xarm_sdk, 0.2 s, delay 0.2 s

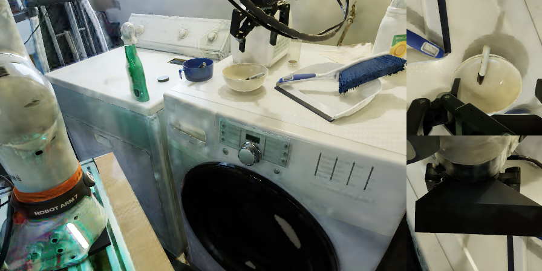R 548 61 140, 4 16 -99, -99 15 -2, 88. Camera 91 -494 355, 37 74 -56, 87 -49 -7
arm.set_servo_cartesian([548.1, 60.6, 140.3, -178.8, 9.5, -98.5])
arm.set_gripper_position(849)

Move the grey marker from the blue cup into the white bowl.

arm.set_servo_cartesian([550.7, 55.2, 141.5, -179.8, 8.1, -99.7])
arm.set_gripper_position(850)
